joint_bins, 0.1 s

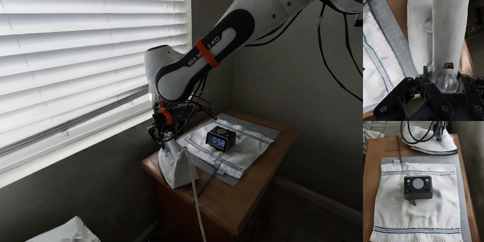R joints 10 64 6 -68 -9 130 47, 728 178 81, 0 -2 -100, 46 89 -2, 43. Camera 313 563 479, 59 -66 -47, -76 -65 -5

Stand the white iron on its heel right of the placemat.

135 112 122 104 119 144 141 8
